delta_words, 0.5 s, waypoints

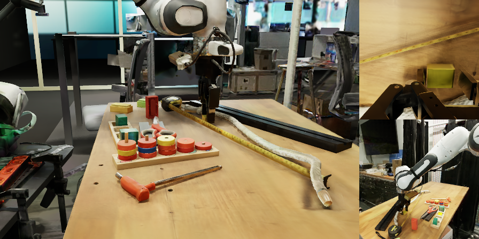R 81 247 924, 0 100 -1, -19 1 98, 44. Camera 265, 0 27 96, 100 0 0

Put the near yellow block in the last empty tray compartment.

R up 1 tipaway 0 close 1
